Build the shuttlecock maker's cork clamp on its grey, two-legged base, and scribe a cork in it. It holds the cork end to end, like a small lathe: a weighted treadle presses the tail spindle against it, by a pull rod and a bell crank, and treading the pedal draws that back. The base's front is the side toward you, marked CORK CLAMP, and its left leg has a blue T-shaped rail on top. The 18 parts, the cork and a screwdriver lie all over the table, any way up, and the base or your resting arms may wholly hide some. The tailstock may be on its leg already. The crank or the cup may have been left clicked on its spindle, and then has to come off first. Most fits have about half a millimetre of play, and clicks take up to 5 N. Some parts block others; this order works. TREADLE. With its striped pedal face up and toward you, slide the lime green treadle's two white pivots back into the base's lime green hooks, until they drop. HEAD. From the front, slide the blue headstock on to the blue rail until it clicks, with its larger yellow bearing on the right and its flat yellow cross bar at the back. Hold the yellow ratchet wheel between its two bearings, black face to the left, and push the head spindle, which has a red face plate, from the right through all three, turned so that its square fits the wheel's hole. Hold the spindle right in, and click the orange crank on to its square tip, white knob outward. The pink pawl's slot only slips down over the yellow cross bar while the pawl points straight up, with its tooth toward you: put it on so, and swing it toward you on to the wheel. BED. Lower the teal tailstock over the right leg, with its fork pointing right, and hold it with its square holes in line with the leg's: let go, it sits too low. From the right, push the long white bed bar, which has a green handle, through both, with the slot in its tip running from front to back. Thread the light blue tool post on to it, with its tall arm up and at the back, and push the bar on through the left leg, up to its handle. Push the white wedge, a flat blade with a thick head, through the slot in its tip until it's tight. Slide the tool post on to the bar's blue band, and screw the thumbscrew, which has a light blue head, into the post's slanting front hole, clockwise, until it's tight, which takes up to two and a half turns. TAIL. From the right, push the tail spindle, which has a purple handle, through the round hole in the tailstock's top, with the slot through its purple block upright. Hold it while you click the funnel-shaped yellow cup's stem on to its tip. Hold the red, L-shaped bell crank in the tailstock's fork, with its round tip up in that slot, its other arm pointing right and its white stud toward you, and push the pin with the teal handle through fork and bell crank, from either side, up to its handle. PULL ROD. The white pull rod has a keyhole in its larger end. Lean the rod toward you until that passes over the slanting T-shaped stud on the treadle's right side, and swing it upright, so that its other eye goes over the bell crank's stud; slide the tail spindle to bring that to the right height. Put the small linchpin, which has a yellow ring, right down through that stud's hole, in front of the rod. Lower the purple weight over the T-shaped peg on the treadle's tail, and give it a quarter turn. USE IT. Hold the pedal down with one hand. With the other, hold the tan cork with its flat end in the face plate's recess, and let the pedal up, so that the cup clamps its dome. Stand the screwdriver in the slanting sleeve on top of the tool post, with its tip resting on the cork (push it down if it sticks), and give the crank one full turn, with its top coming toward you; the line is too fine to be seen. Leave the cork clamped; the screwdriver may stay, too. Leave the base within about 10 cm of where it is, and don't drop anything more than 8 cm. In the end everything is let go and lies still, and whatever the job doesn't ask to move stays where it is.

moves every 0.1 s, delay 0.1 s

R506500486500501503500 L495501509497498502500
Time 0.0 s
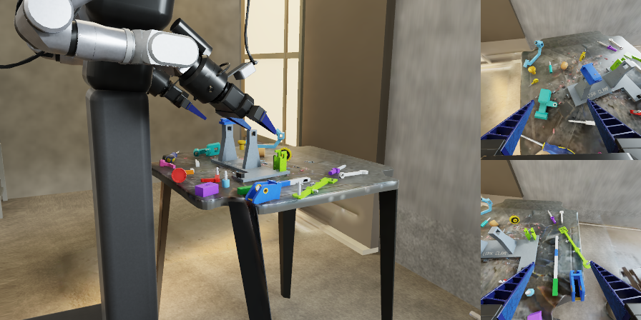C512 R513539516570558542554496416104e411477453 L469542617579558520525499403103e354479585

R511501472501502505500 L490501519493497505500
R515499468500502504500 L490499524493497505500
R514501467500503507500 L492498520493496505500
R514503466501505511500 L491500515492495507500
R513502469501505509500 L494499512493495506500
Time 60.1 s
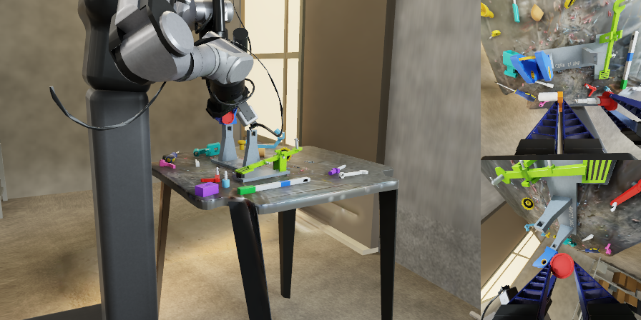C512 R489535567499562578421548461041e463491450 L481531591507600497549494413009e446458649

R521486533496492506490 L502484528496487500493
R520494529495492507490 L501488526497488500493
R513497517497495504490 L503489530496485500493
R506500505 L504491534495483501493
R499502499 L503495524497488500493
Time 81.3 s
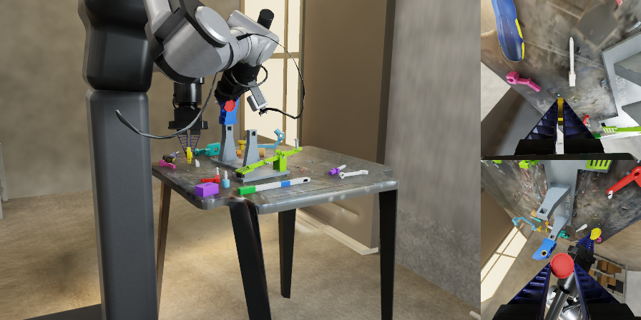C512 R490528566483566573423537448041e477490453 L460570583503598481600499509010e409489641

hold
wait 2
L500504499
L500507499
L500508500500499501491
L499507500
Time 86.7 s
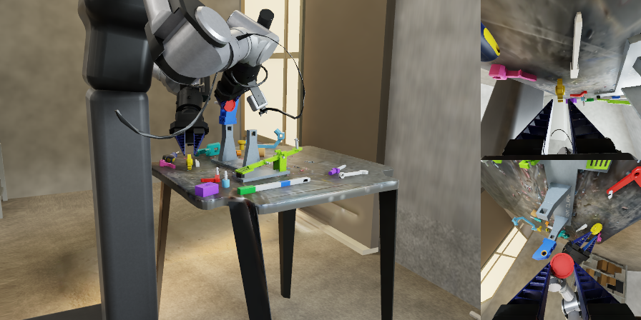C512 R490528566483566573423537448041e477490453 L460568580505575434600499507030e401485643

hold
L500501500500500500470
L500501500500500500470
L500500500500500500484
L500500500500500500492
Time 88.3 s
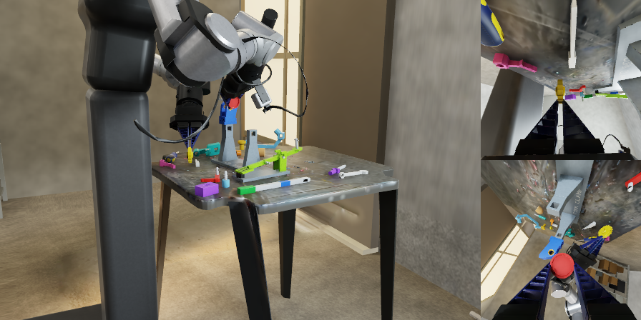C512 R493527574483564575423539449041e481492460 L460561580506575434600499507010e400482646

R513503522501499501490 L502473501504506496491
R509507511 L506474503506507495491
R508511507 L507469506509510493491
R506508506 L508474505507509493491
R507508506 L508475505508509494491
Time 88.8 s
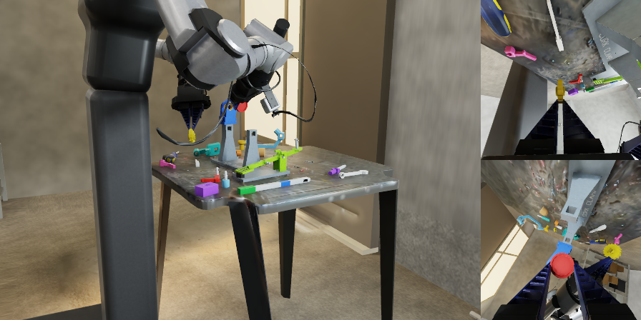C512 R499531581482564575423538449041e486494468 L462547581505582443599490493010e403475651

R509510507 L509471508510512494491
R506507505 L509476506507509494491
R502502503 L509477507508509495491
L510472509510513495491e523493504
L510480506507509495491e516497501
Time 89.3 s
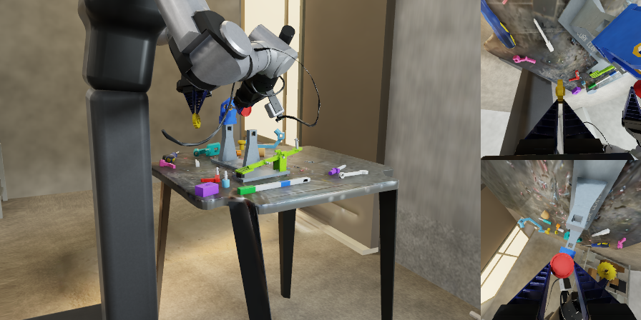C512 R502534583482564575423538449041e487494471 L466535585502589455595484474010e411469655

L510480505507509496491
L511475510510513496491
L516470511511515494491
L515472511511515495491
L515475510511516496491
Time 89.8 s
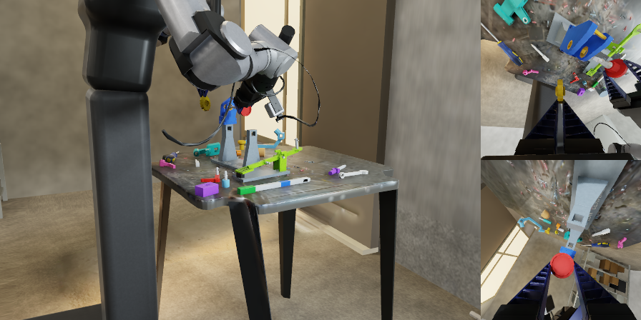C512 R502534584482564575423538449041e487494471 L471523590502595470585483451010e424464655

L516478511512516496491
L515482512512516498491
L515485512511516499491e530471496
L516495512511515499491e526471496
L516504514512515499491
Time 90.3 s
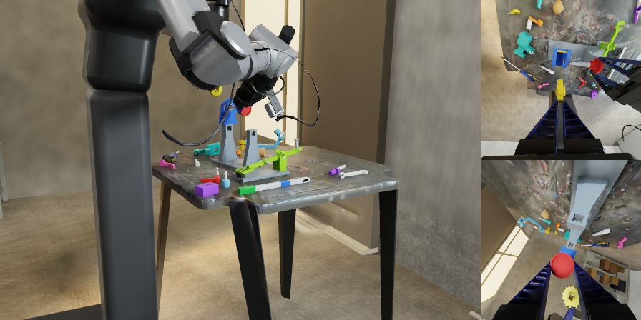C512 R502534584482563575423538449041e487494471 L479514595500599490566492425010e440455653

L508505508507509500491
L505507504502503500491
L505510504501502500491e503487501
L504511503e503485501
L503505505
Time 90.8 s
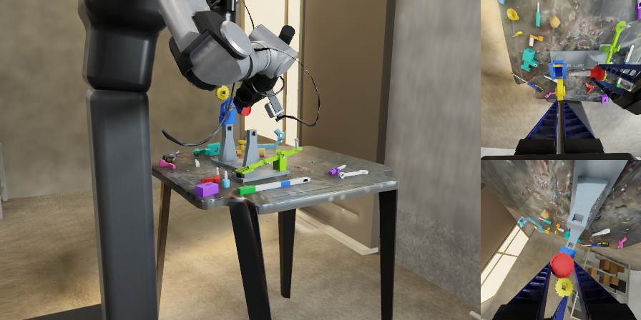C512 R502534584482563575423538449041e487494471 L483517598500600498556498417010e446450651

L502505503
L503505502
L501506502e502494500
L501506501e503492500
L502505503
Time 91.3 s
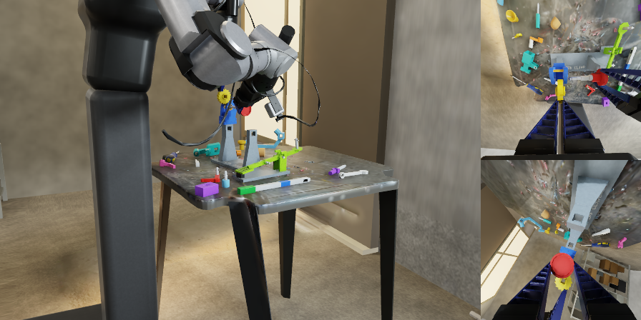C512 R502534584482563575423538449041e487494471 L484520599500600498556498417010e446448651

L502505502
L502504502
L500502500
hold
hold
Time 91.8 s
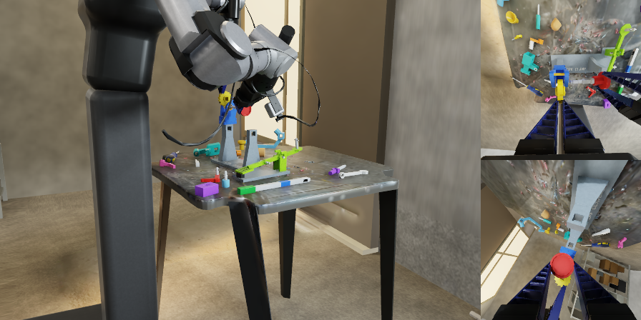C512 R502534584482563575423538449041e487494471 L485522600500600499556499417010e446447651

hold
L499501500501500500491
L499501501501499501491
hold
hold
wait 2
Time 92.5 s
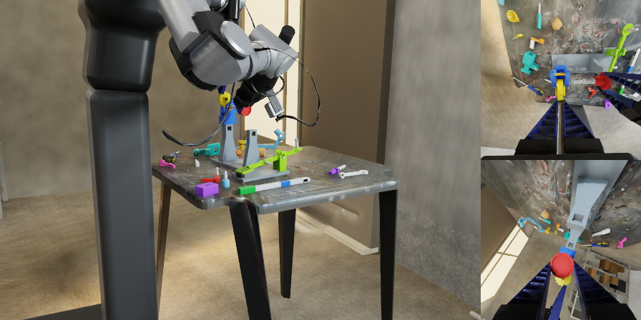C512 R502534584482563575423538449041e487494471 L485522600500600499557500418010e446448651

L501503501
L502506501
L502508502
L502509502
L502508502
L502507501
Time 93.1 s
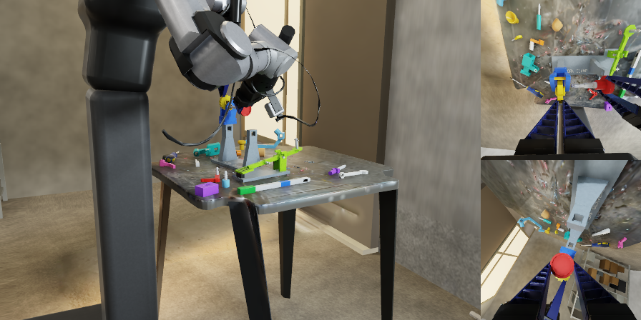C512 R502534584482563575423538449041e487494471 L486525601500600500557500418010e446449651

L502506501
L501506501
L501506501
L501506501
L501504501
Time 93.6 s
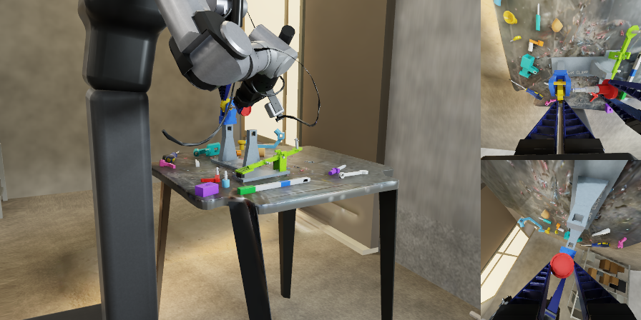C512 R502534584482563575423538449041e487494471 L487528601499600500557500418010e447450651

hold
hold
hold
R500500500499501499490
R500500500498502499490
hold
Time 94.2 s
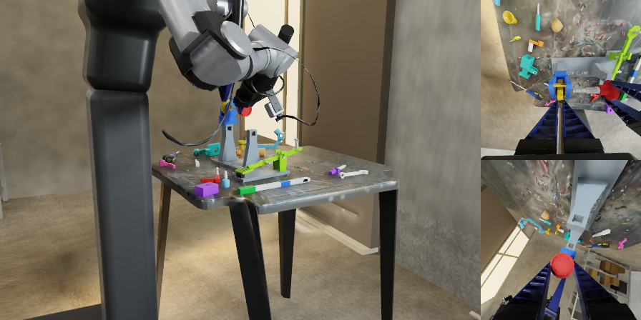C512 R502534584483564575423538449041e487494471 L487528601499600500557500418010e447451650

hold
hold
hold
R498501502
R496501504
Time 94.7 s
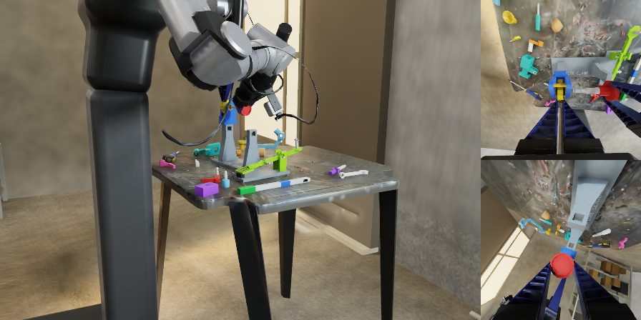C512 R502534584483565574423538450041e487494471 L487528601499600500557500418010e447451650

R495500506
R496499506
R497499506
R497499506
R498499504
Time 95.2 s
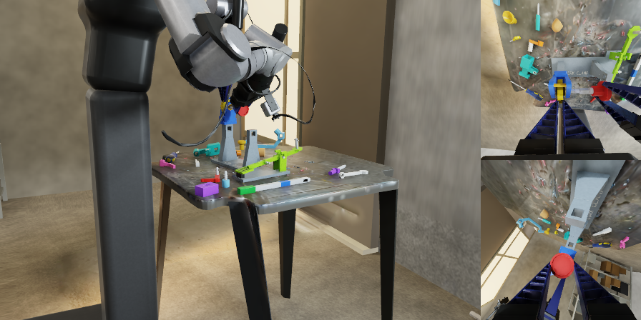C512 R499534586483565574423538449041e486495473 L487528601499600500557500418010e447451650

R499499502
R500498502
R500499502
hold
hold
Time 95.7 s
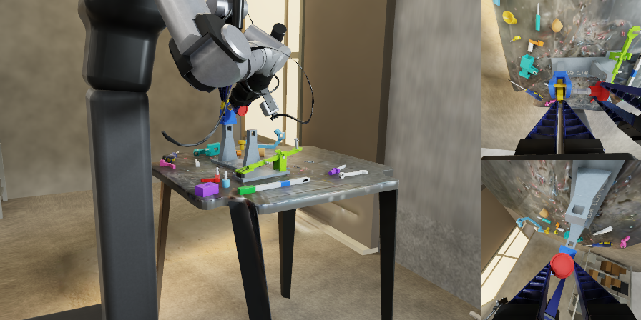C512 R499534587483565574423538449041e486495474 L487528601499600500557500418010e447451650

hold
R498499503
R497500506
R495499506
R498500503
R498500503
R497500505
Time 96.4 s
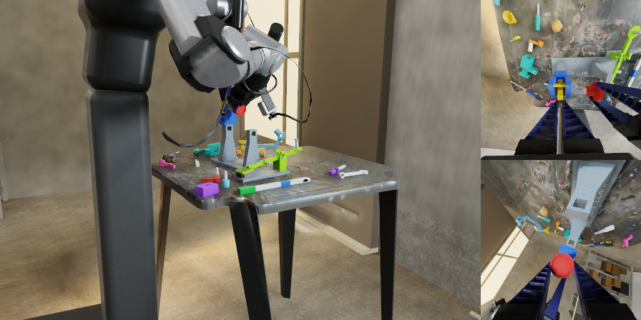C512 R498534589483565574423538449041e486496475 L487528601499600500557500418010e447451650

R496500505
R497500504
R498500502
hold
hold
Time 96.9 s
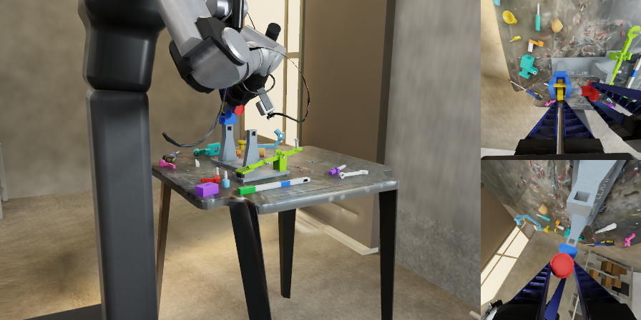C512 R496534591483565574423538449041e486496476 L487528601499600500557500418010e447451650

hold
R498500503
R497500505
R497500504
hold
hold
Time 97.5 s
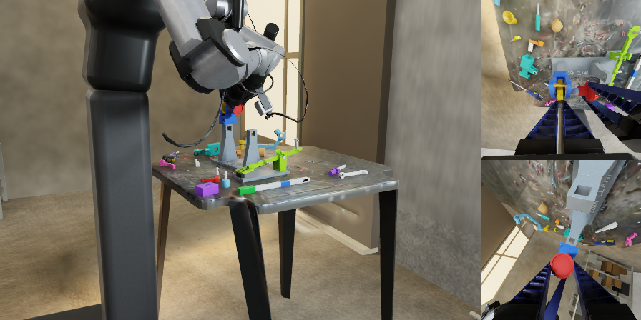C512 R496534592484565574423538449041e486497477 L487528601499600500557500418010e447451650

hold
hold
L500500500500500499514
L500500500500500499506
hold
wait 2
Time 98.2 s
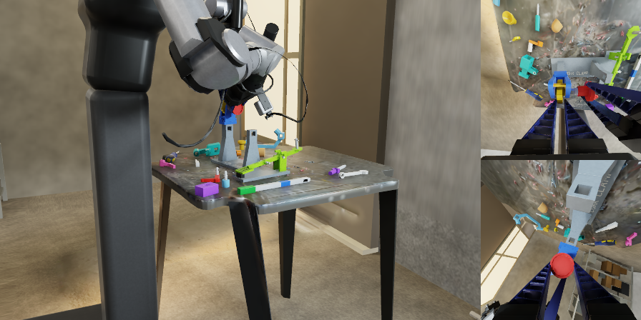C512 R495534592483565574423538449041e486497478 L487529601500600499557500418016e446451651

hold
hold
R499500502
R498500504500500499490
R498500503
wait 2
